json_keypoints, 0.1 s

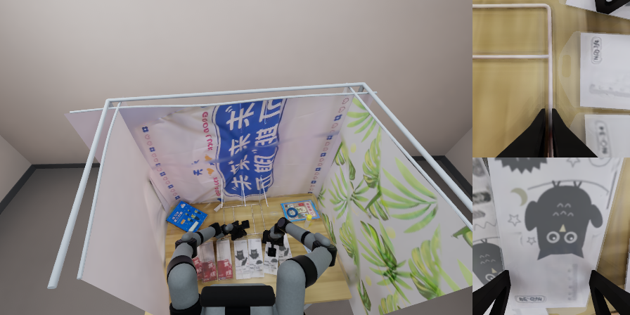R 387 -203 14, -2 -5 -100, 21 98 -5, 71. L 449 -42 13, 5 -67 -74, -100 -7 0, 6. Camera -117 -12 1316, 68 0 -74, -2 -100 -3
{"right": {"points": [388.9, -197.2, 133.7, 377.3, -247.7, 16.3, 396.7, -158.7, 11.5]}, "left": {"points": [442.5, 37.9, 102.3, 436.1, -43.4, 13.3, 461.7, -41.5, 13.5]}}

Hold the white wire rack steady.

{"right": {"points": [380.6, -194.1, 163.7, 370.5, -242.1, 45.9, 388.4, -157.5, 41.7]}, "left": {"points": [442.5, 37.9, 102.3, 438.8, -43.2, 13.4, 459.0, -41.7, 13.4]}}
